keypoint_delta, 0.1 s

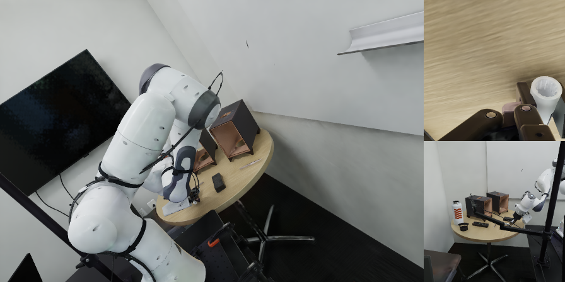R -451 562 930, 7 88 46, -99 0 14, 19. Camera 579, -22 34 92, 84 54 0

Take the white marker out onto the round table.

R498497499482499504519499500
